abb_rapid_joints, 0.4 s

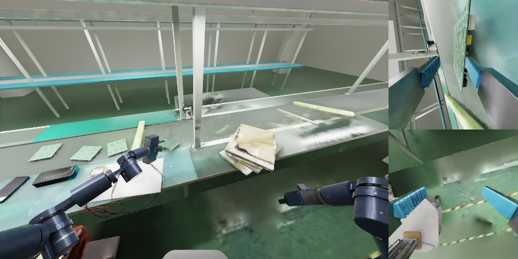R joints 121 -67 60 133 34 -127 -131, 386 -423 100, 31 1 -95, 1 -100 -1, 92. L joints -117 -82 138 -76 7 34 53, 767 220 75, 81 -34 -48, -44 18 -88, 43. Torso joints 491. Base. Camera 149 1 675, 80 0 -61, 0 -100 0
T_ROB_R: MoveAbsJ [120.8,-67.2,59.8,132.6,34.2,-127.0,-130.6], vmax, fine, tool0;
T_ROB_R: g_MoveTo 91.7;
T_ROB_L: MoveAbsJ [-116.8,-81.5,137.6,-76.2,6.8,33.6,53.0], vmax, fine, tool0;
T_ROB_L: g_MoveTo 42.5;
Set_torso [491.0];
Set_base [0.0,0.0,0.0];

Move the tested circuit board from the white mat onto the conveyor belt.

T_ROB_L: MoveAbsJ [-118.2,-82.3,137.7,-73.7,6.1,32.9,53.1], vmax, fine, tool0;
T_ROB_L: g_MoveTo 4.4;
